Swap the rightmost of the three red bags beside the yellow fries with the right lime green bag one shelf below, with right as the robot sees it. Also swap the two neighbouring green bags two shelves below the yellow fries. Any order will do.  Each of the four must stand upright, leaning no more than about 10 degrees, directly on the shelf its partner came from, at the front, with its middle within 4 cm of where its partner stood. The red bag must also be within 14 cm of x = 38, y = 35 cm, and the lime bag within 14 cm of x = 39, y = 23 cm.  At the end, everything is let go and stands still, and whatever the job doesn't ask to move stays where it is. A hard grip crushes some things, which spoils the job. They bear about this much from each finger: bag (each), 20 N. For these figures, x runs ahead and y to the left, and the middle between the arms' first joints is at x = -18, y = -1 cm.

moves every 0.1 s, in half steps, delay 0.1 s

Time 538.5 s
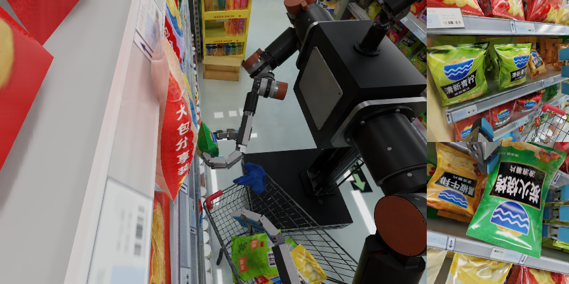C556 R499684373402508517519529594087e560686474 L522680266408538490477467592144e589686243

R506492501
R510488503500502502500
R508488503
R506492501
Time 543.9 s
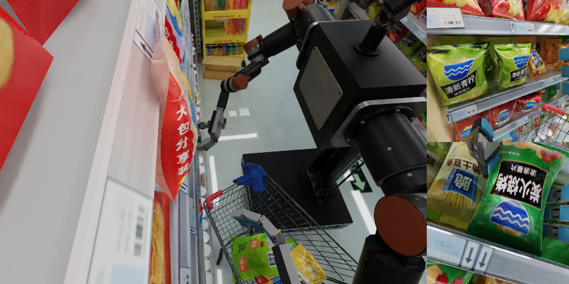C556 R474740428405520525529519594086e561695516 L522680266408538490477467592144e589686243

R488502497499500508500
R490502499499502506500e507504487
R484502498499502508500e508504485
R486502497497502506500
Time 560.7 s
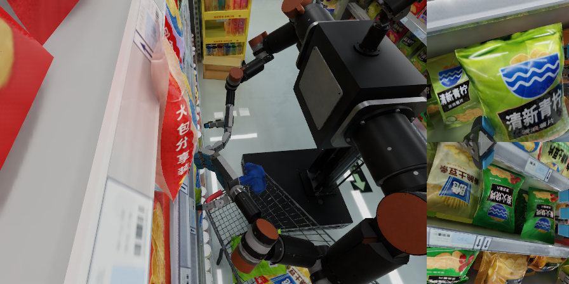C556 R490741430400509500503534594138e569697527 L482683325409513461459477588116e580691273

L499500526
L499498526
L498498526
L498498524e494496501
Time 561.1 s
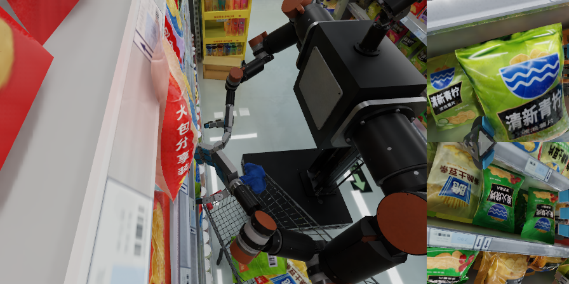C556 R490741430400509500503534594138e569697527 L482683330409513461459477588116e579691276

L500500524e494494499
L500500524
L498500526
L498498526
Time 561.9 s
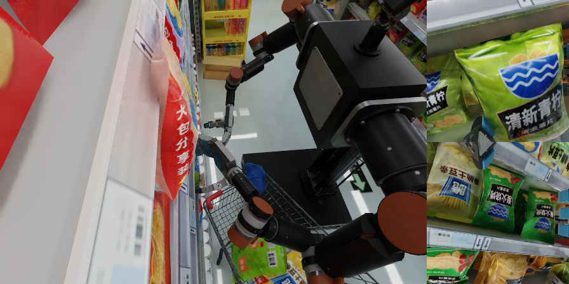C556 R490741430400509500503534594138e569697527 L480683339410513458456478587115e577690281

L496498518500494500490e498496502
L496500516500494500490e496496500
L497500514500494502490
L497500512500494500490
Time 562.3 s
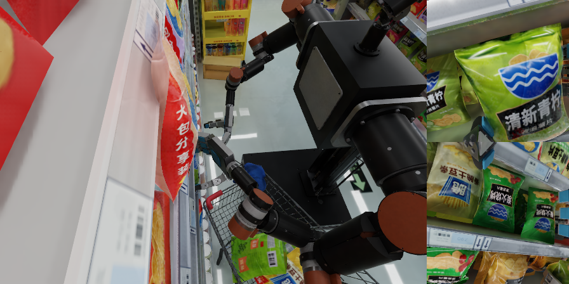C556 R490741430400509500503534594138e569697527 L479683342412513454452477585115e577690283

L499500512500494500490
L499498508
L499500506e496496496
L497502508500498500490e494496495
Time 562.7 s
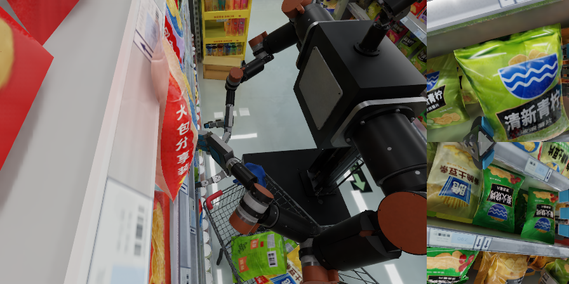C556 R490741430400509500503534594138e569697527 L479684344414513451450477583115e577690285

L497502508500496500490
L499500508
L499500508500498500490
L499500506500496500490
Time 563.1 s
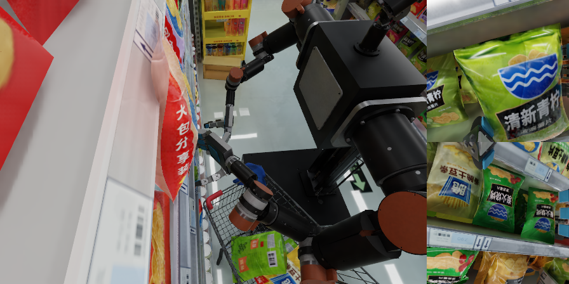C556 R490741430400509500503534594138e569697527 L478684345415513449448478582115e577689286

L500500504
L500502504e495496487
L500502504e493496485
L500502502
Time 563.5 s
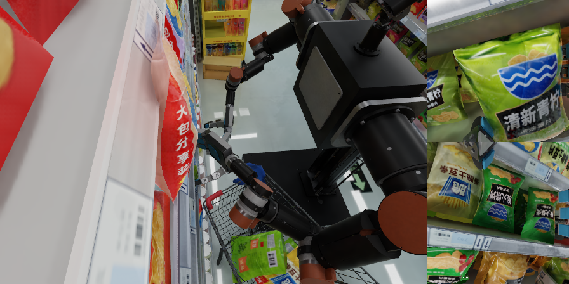C556 R490741430400509500503534594138e569697527 L478684346415513448447477582115e577689286

L500504504
L500504504
L500502504500498500490
L500502504
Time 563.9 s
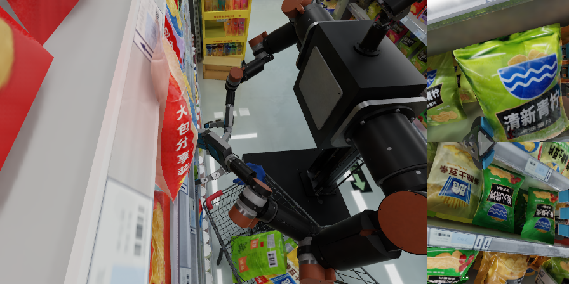C556 R490741430400509500503534594138e569697527 L478685346416513448446478581115e576689285

Le497496490
L500502502e495496487
L500504500
L500504502
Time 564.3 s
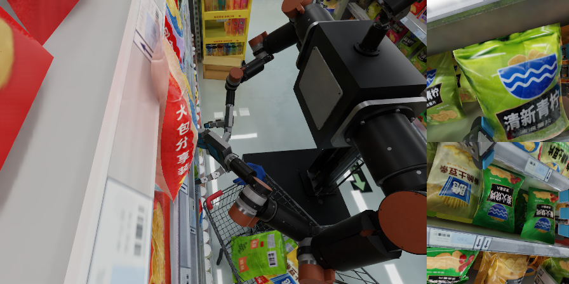C556 R490741430400509500503534594138e569697527 L478685347416513448446477581115e576689285

hold
hold
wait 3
L500500500500500500506
hold
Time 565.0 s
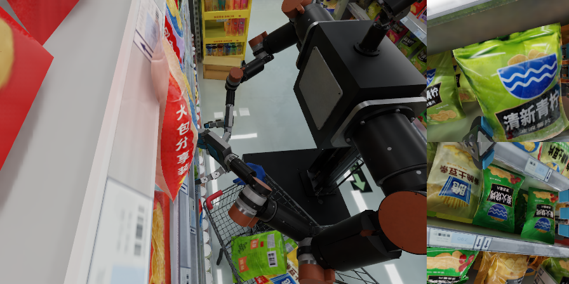C556 R490741430400509500503534594138e569697527 L478686347416513448446477581114e576689285

hold
hold
hold
L502500500500500500514
L502500498500500500505
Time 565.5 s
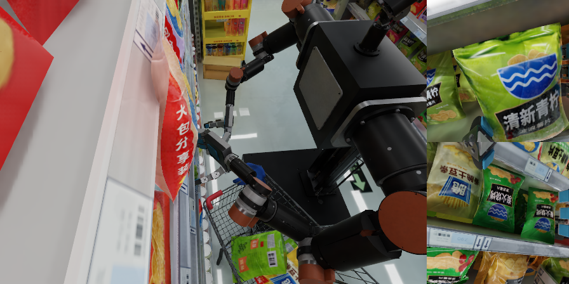C556 R490741430400509500503534594138e569697527 L478686347416513448446477581114e576689284

L502500496500500500513
L504500496500500500510
L506500497500500500514
L506500497500500500510
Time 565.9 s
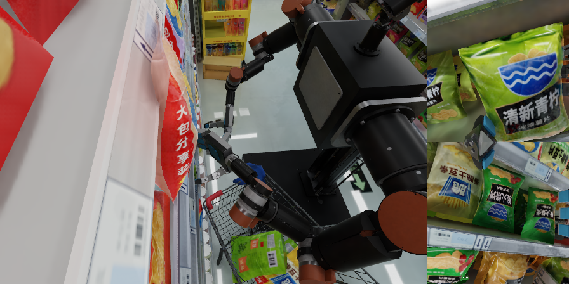C556 R490741430400509500503534594138e569697527 L479686347416513448446477581124e577689283

L506500497500500500513e498498482
L508500497500500500510e498498480
L512498501500500502508
L518500506500500500505
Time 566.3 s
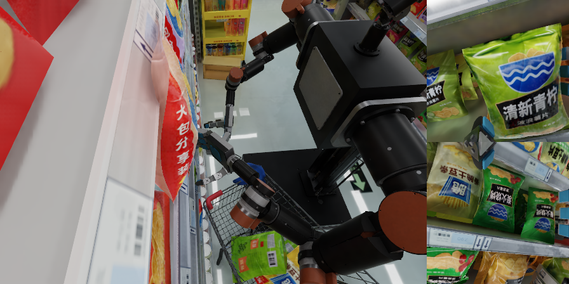C556 R490741430400509500503534594138e569697527 L481686346416513448446477581137e577689282

L521500508
L521498510
L523500512
L523500512500502502500e503500486
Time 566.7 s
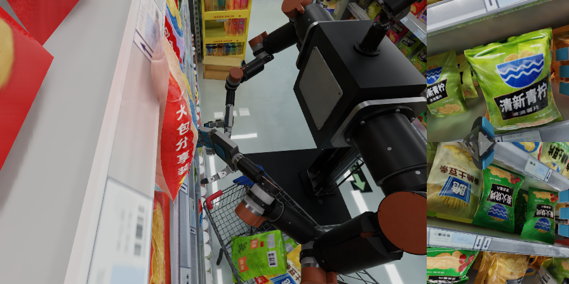C556 R490741430400509500503534594138e569697527 L485686348416513448446478581139e579690281

L523498510500510502500e497496464
L522498506500518504500
L512500503500512502500
L512502501500514502500
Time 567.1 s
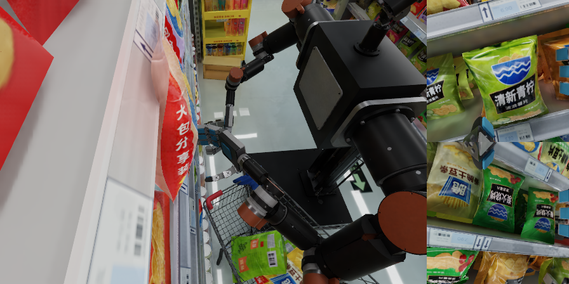C556 R490741430400509500503534594138e569697527 L489686350412512455453477585140e579689275

L518498504502522504500
L514500501502518504500
L512500501502516504500e494486459
L514500503500518502500e492484459
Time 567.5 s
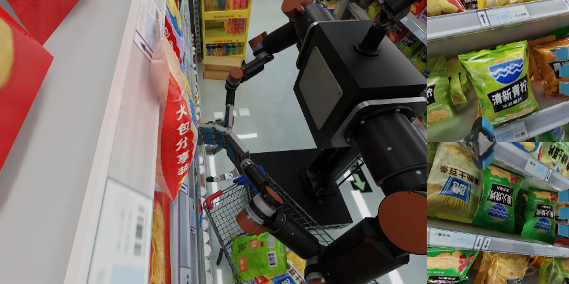C556 R490741430400509500503534594138e569697527 L492685351406510469467474591140e579688269

L514502501500518502500
L510500501502514502500
L510500501500510502500
L510498503500510502500
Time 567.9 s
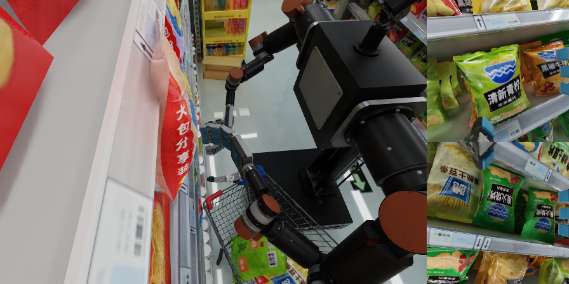C556 R490741430400509500503534594138e569697527 L495685352403508479478473594141e578686263

L508498503500510502500e494488481
L506498501500510502500e494488479
L506498501500510502500
L506498501
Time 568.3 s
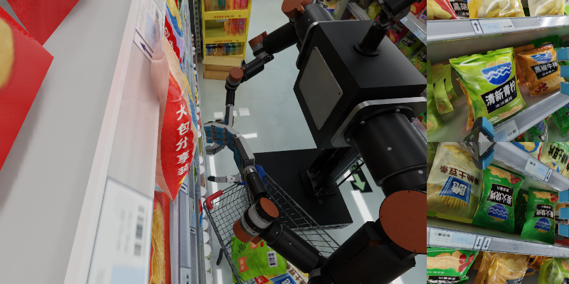C556 R490741430400509500503534594138e569697527 L496685352401507487486473595141e577685261

L508492501500506500500
L512486501500510502500
L508486499500506502500
L506490501500504500500
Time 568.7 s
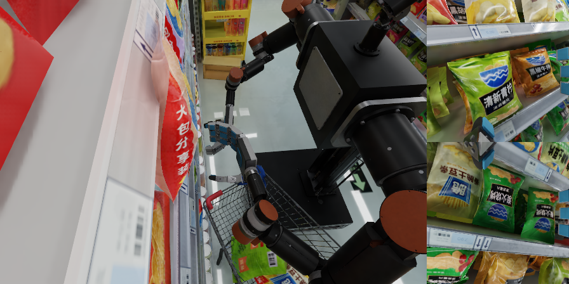C556 R490741430400509500503534594138e569697527 L498683352401506492490473596141e577684259

L504494500
Le497492490
Le497494490
hold
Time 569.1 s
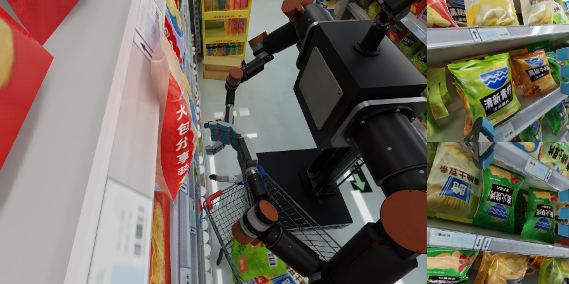C556 R490741430400509500503534594138e569697527 L499682352400506493491473596141e576682258

hold
hold
L495490493e495494493
L485462472502500498500e480472474
L473422445504502498500e467444449
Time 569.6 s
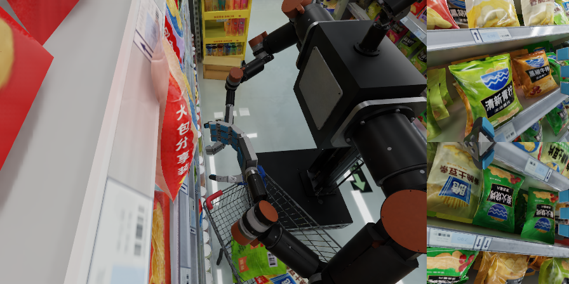C556 R490741430400509500503534594138e569697527 L497679350401507493491472596141e574678254

L469384423504504500500e460420432
L476354411506504501500e463400424
L489334408508504503500e473388423
L504328412508504505500e487388428
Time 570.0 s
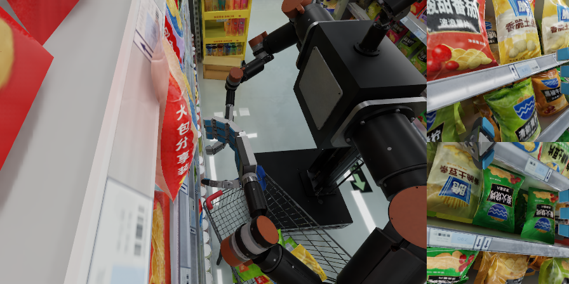C556 R490741430400509500503534594138e569697527 L493650332400508497495467594141e567661241

L519340424508504505500e500398440
L526370442506502505500e506420454
L519420466504502504500e507452473
L507470487e505482490
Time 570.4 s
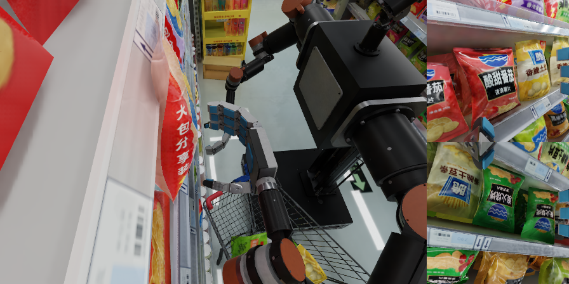C556 R490741430400509500503534594139e569697527 L498623320400505500498463593141e567644231

L500496496
hold
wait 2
L496500500500496500500
L494500499500494500500
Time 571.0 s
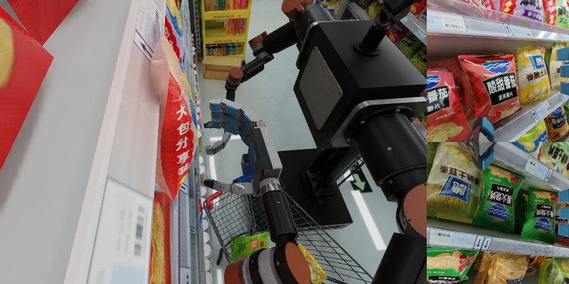C556 R490741430400509500503534594139e569697527 L497622320400505499497462593141e567643230

L488500499500488500500
L482500498500482500500
L480500498498482500500
L478500498498482500500
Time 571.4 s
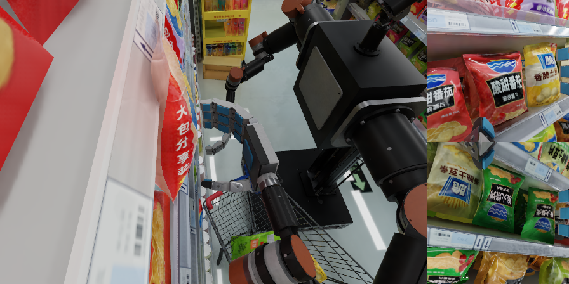C556 R490741430400509500503534594139e569697527 L494622319401506487486463592141e567642230

L476498498500480502500e491504509
L478500498500480502500e491506511
L478500500500480502500
L478500500500480500500
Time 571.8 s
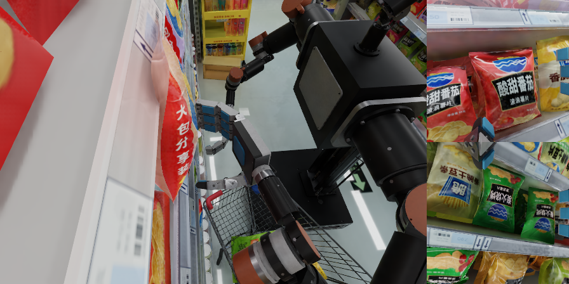C556 R490741430400509500503534594139e569697527 L489623318404505472472463589141e566641231

L478498500500482500500
L478498498500484502500
L478498496500488502500
L480498496500492500500e486512517
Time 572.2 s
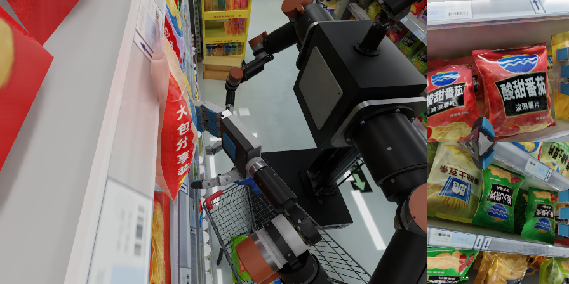C556 R490741430400509500503534594139e569697527 L484623318408505461462463585140e564640233

L480500494e486518519
L481500492
L483500492
L483500492
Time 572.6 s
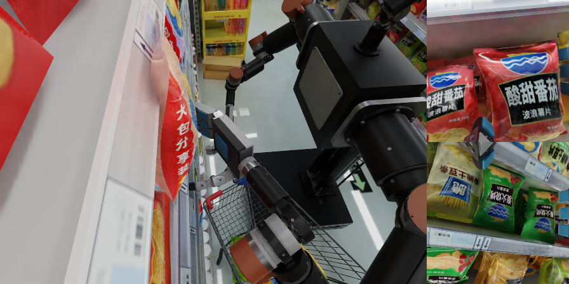C556 R490741430400509500503534594139e569697527 L480622316409505459460463584140e562641236

L488500495
L490500497500498500495
L488500497500498500495e490514515
L492500499500500500487e490516515
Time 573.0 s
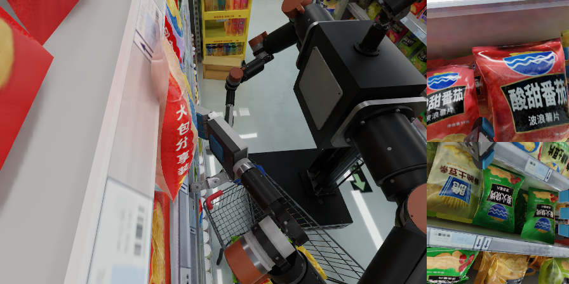C556 R490741430400509500503534594139e569697527 L477622315409505458459463584135e561642237

L496500500500500500489
L498500504500500500491
L497500508500500500492
L499500510500500500492
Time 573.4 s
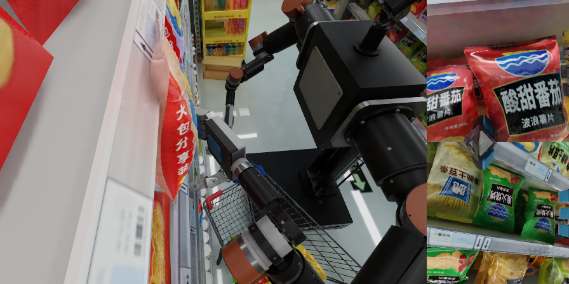C556 R490741430400509500503534594139e569697527 L476622316409505458460463584116e560644239

L499500510
L499500510e492512515
L499500508e492514517
L499500508502500500496
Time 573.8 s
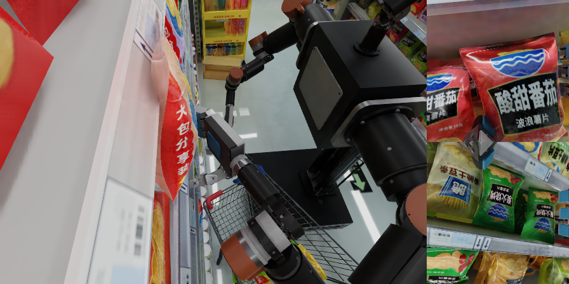C556 R490741430400509500503534594139e569697527 L476622318409505458460463584111e558645241

L499500506
L500498502
L500496502500500500505
L500490502500500500505
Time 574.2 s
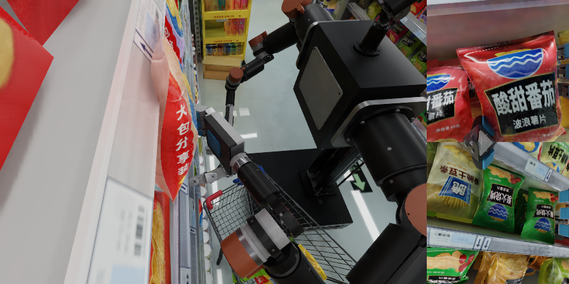C556 R490741430400509500503534594139e569697527 L476622319409505458460462583106e558645242

L500486500
L500488500
L500492500e491506513
L500496500e493508513
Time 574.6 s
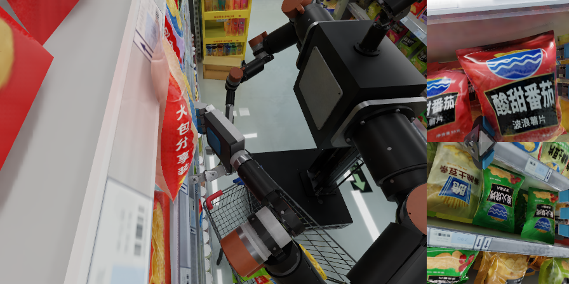C556 R490741430400509500503534594139e569697527 L476620319409505458460463584106e557644243

hold
hold
hold
hold
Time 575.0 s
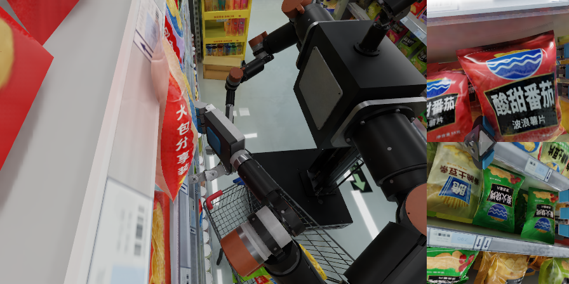C556 R490741430400509500503534594139e569697527 L476620319409505458460462583106e556644244

hold
L504500500494500497500
L508500501490502497500
L512498499488506497500
L518500500488508495500
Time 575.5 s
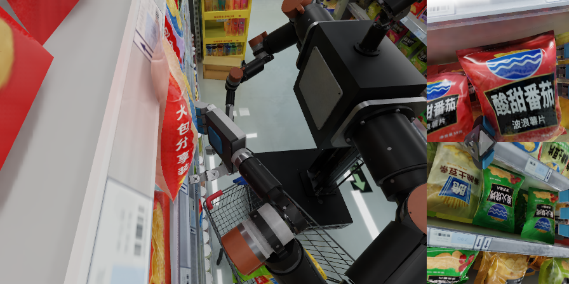C556 R490741430400509500503534594139e569697527 L478620319408505460461469586105e556643244

L522498500494510495500e493500507
L524498500498512496500e497512508
L524500502500512498500
L524500500500512498500
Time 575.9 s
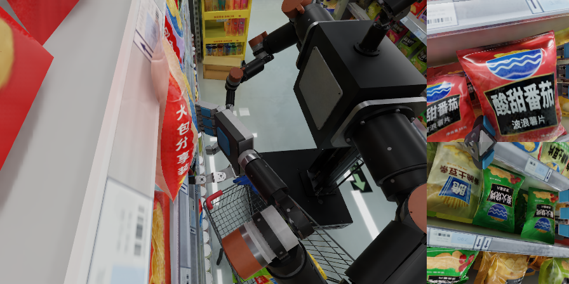C556 R490741430400509500503534594139e569697527 L483620319405506468468472590105e555642244

L524500498498512496500
L522498500498512496500
L524498500500512498500e500510504
L524500500500512500500e500516504
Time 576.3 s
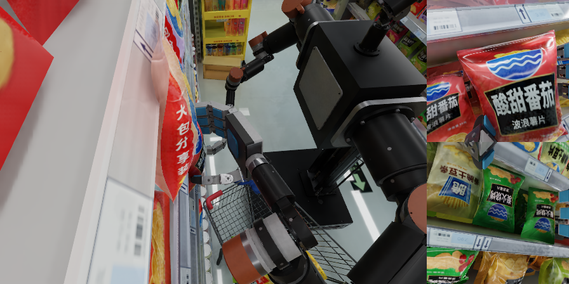C556 R490741430400509500503534594139e569697527 L488620319403508477475474593105e556642243

L524500502502512500500
L524500502500512500500
L524500500500512500500
L524500500500512500500
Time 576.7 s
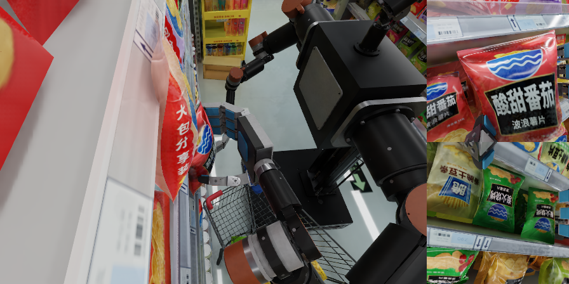C556 R490741430400509500503534594139e569697527 L494619320401508486485473595105e556644242

L524500500500512500500
L524500502500512500500
L524500502500512500500e497508506
L522500500500512500500e497510508
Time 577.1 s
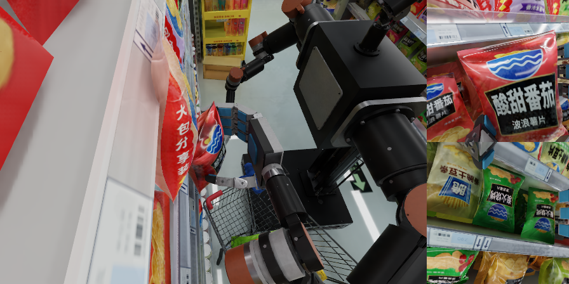C556 R490741430400509500503534594139e569697527 L499620320400508495493474596105e557645242

L512500501500508500500
L512500501500506500500
L518500502500508500500
L514500501500508500500
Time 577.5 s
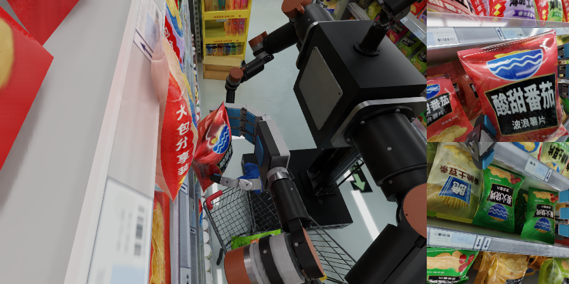C556 R490741430400509500503534594139e569697527 L503620320400508502500474596105e557646242

L512500501500506500500
L514500501500506500500
L514500499500508500500
L510500499
